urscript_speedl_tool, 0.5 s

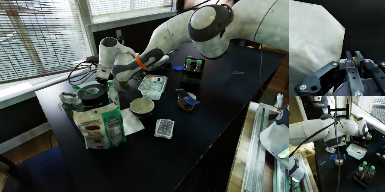R -269 465 787, -31 86 39, 79 0 61, 12. Camera 480, -2 59 81, 100 4 0

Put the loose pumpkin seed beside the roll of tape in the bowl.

speedl(in_tool([0.023, -0.008, -0.044, 0.00, -0.01, 0.00]), a=5)
rq_move(254)
